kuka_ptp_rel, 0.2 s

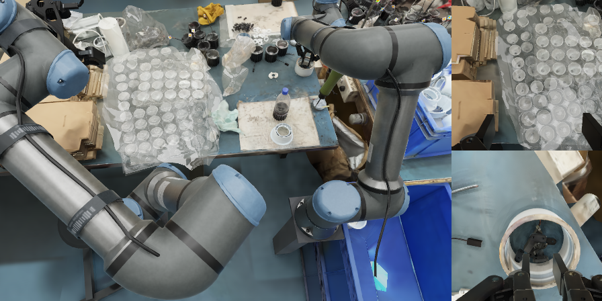R joints -88 -126 -83 -61 90 34, 691 -418 61, -1 0 -100, -56 -83 1, 26. L joints -44 -53 -110 -85 70 41, 373 363 430, 49 0 -87, 0 -100 0, 88. Camera -194 24 961, 46 -3 -89, -9 -100 -1

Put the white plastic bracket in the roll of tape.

R: PTP_REL {A1 -0.03, A2 0.63, A3 1.01, A4 -1.63, A5 0.00, A6 -0.03}
R: GRIP(25.3)
